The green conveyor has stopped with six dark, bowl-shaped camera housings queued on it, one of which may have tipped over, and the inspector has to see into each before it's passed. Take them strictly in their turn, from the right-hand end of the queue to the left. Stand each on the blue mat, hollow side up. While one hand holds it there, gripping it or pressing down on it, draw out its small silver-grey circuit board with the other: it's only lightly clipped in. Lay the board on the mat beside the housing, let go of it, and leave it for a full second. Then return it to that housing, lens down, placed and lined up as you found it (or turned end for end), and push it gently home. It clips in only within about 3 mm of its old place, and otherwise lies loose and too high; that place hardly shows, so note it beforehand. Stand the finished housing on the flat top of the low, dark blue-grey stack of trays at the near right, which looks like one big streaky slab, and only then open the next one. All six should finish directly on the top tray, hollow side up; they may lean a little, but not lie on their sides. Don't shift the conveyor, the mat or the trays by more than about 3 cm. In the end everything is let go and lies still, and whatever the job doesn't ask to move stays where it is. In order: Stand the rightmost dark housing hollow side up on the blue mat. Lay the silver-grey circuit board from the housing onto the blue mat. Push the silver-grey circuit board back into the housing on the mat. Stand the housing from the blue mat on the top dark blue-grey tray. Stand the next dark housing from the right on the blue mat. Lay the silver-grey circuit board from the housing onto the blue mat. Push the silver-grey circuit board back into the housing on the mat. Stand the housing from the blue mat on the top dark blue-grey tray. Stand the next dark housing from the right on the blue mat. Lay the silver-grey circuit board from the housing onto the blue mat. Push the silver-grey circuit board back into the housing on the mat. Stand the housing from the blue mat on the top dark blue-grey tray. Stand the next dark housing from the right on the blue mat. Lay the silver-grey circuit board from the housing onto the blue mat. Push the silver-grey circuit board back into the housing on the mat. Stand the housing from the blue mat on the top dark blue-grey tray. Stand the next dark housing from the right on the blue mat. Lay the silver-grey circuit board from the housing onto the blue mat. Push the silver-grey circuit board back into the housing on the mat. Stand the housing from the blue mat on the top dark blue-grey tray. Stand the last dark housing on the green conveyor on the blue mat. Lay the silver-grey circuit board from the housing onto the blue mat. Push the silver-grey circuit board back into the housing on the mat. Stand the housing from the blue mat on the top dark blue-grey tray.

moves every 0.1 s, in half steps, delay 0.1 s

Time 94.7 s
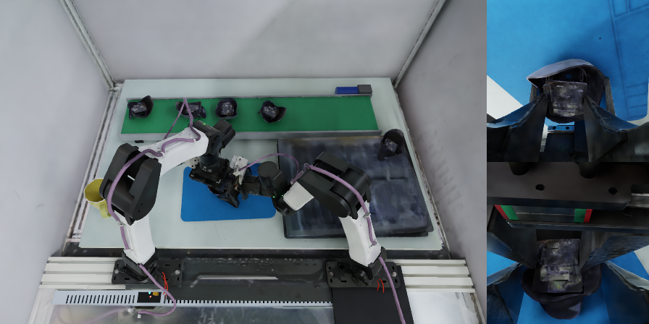C560 R478732362408524530531500595075 L480728361493600500533502594039

R503506498 L501506502
R503506498 L501508502497500500490
R503506498 L503510500
R503506498 L503514500
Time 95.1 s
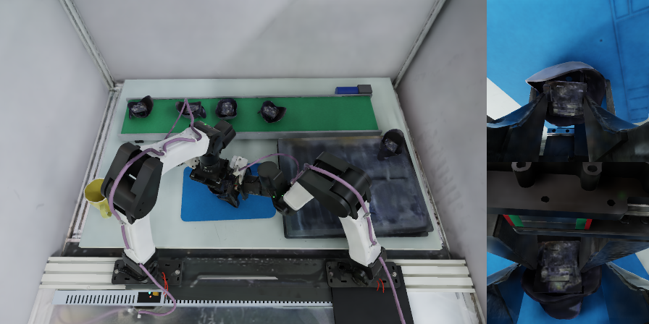C560 R478732362408524530531500595075 L480729361493600499533503594039

R503506498 L501514502
R503506498 L500508500
R503506498 L498506501
R503506498 L498506501
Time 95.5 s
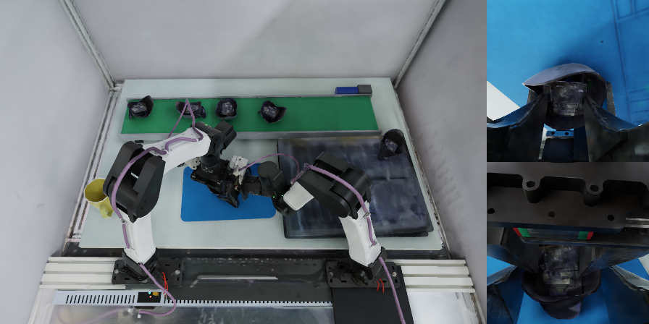C560 R478732362408524530531500595075 L480731361493600498533504594039

R503506498 L500506500
R503508498 L500506500
R503506498 L500506500
R503506498 L498506501
R503506498 L499506498
R503506498 L499506498
R503506498 L499506498
R503506498 L497506500
R503506498 L499506498
R503506498 L499506498
R503506498 L499506498498500501519
R503506498 L499506498498500501519
R503506498 L499504498498500501516
R503506498 L496498495496502501507
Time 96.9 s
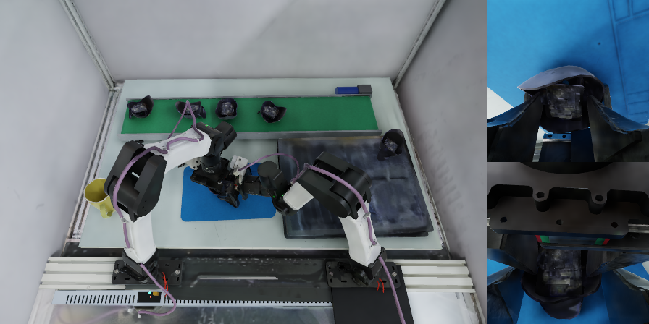C560 R478732362408524530531500595075 L481732362493600499533503594049

R503506498 L496498495496502501507
R503506498 L496498495496502501507
R503506498 L492468496496498501507
R503506498 L486440498496496501507
R503506498 L464422495497488500507
R503506498 L444408489497482500505
R503506498 L429402486499476498500
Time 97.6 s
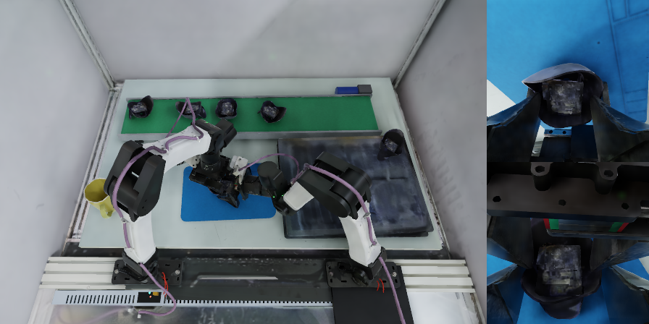C560 R478732362408524530531500595075 L479729361491600497532505595055

R503486498 L414402485502472496500
R503466498 L408414484505472496500
R503446498 L403430481503472498500
R499446498 L428448481502480499500
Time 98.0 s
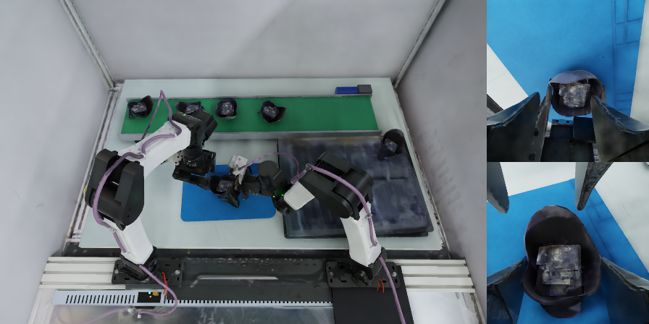C560 R480732362409529530532502595075 L466719360493600496517505598056

R494448502505496506490 L430450483502480499500
R488448507511496512490 L425450484503480498500
R483446508514496515490 L431452485503482498500
R484446509514496515490 L450456487503490498500
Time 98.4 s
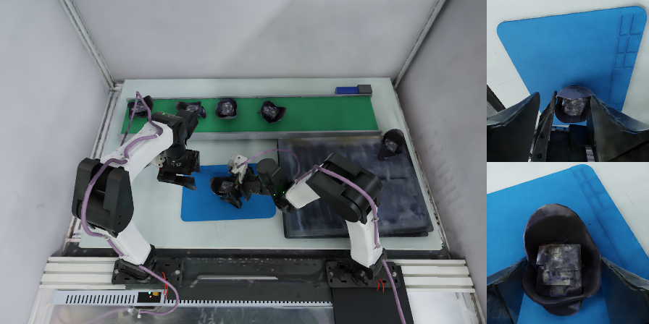C560 R481732361410533530533504594075 L457716359493600494507507600056

R483446508514496515490 L479464488
R484448509514496515490 L492470489
R483448510514498515490 L494472492
R483448510515498516490 L495472494506502498500
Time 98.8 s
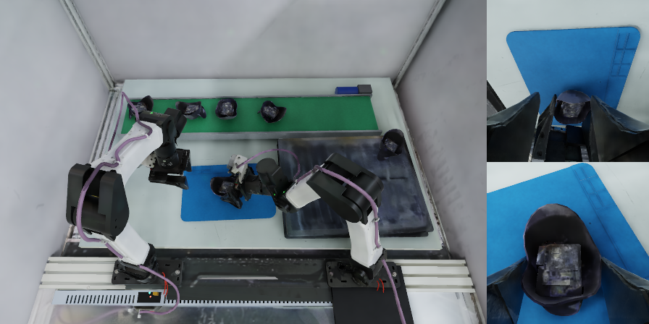C560 R481732361411534529533504594075 L453715359493600493503507600056

R483450510514498515490 L496472495506502498500
R484456509514498515490 L497476500506502498500
R486464508512498513490 L498486501
R490442507510502510490 L499494506
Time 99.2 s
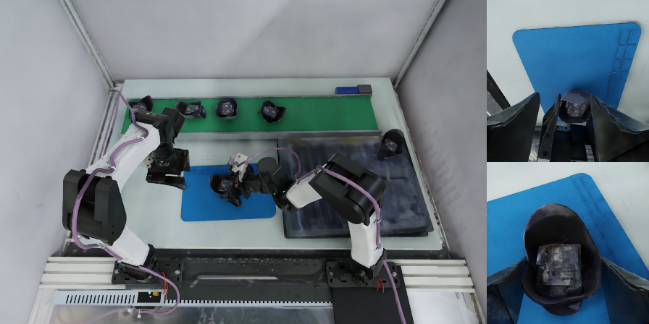C560 R480729361410530530532503595075 L452712357494600495505505600056

R495422506506504508490 L500498507
R498412504504508505490 L500500507
R528428504500514500490 L499502506
R556460505495518494490 L501502504
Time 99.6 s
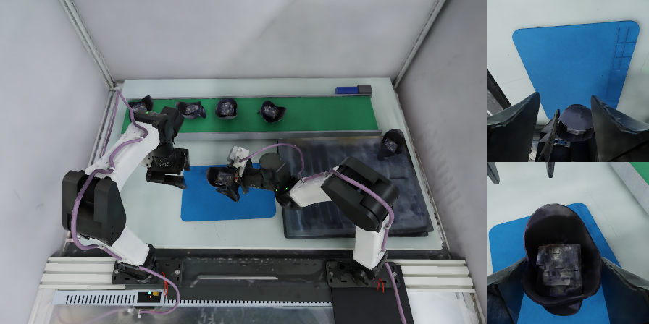C560 R479715362407521531532499595075 L452711358494600495505505600056

R583488507489524488490 L501502504
R574520502485520486490 L501502504
R586542508484524485490 L501504502
R593554507484524485490 L501504502
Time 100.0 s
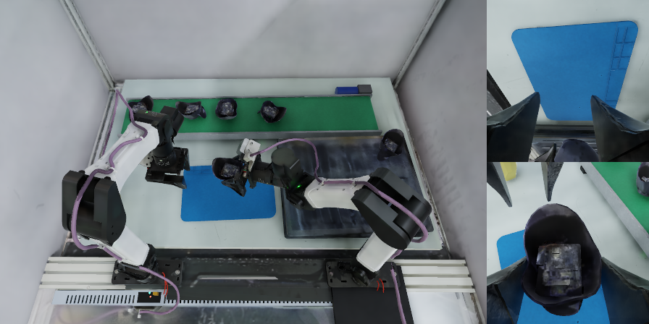C560 R485703361409517537537496593075 L452711358494600496505505600056

R611560504482526486490
R592546506486522488490
R588534506488522491490
R590536502488520491490
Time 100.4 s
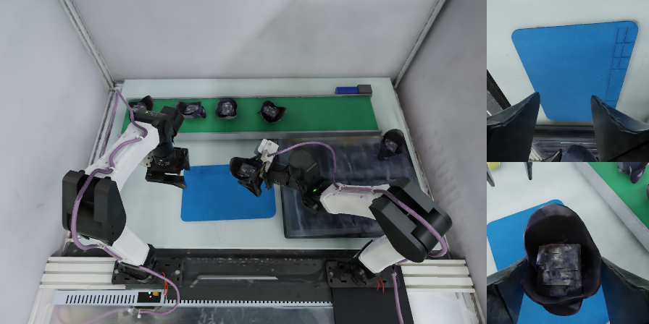C560 R499704362413519545545497589075 L452711358494600495505505600056

R607546499484524489490
R589546498484520489490
R583544497486518491490
R585548493484516489490
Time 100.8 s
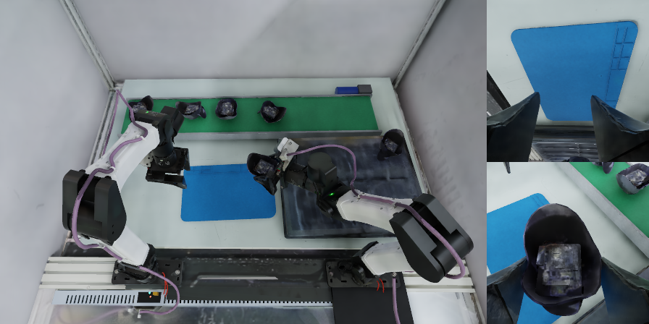C560 R511703364417518554554497584075 L452711358494600496505505600056

R602554493483518490490
R584550492484514489490
R580548490486512491490
R580552487483512490490
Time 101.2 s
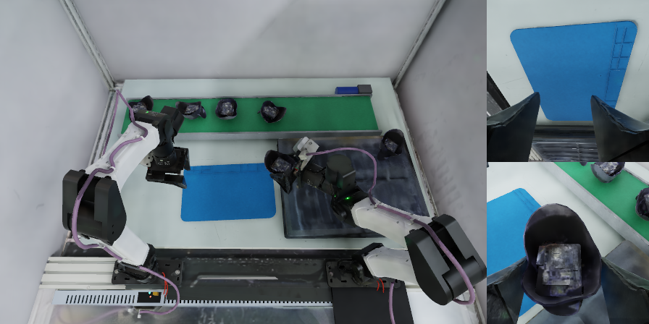C560 R523702365423517561561496579075 L452711358494600496505504600056

R598558486480516490490
R579554485481514492490
R575552483481512492490
R576558481478510491490
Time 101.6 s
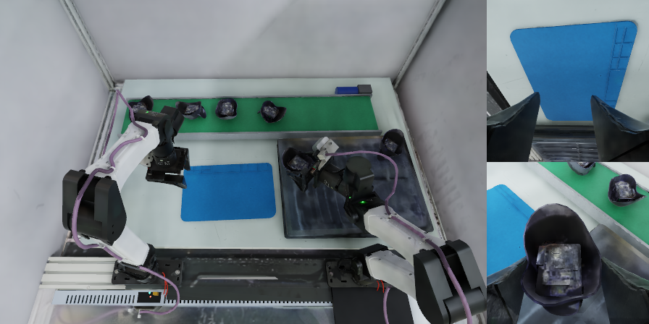C560 R536701366428517568568495573075 L452711358494600496505504600056

R592560483477514492490
R575558483478512494490
R569560478478508497490
R568562477476506498490
